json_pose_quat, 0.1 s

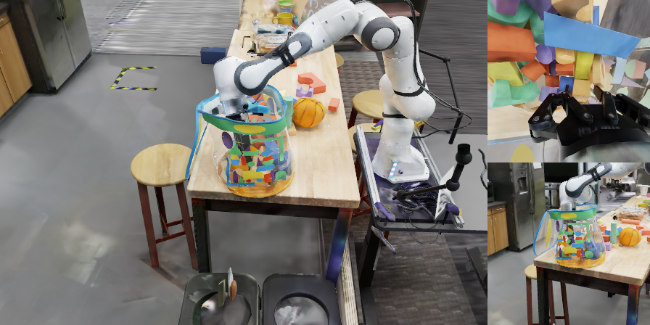R 559 220 95, -25 39 -89, -27 85 45, 63. Camera 507 1385 988, 4 -79 -61, -100 -5 0
{"arm": {"position": [0.559, 0.220, 0.095], "rotation": [0.093, 0.161, -0.958, -0.217], "gripper": 0.063}}

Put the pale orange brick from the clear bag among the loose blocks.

{"arm": {"position": [0.561, 0.223, 0.090], "rotation": [0.095, 0.163, -0.958, -0.218]}}
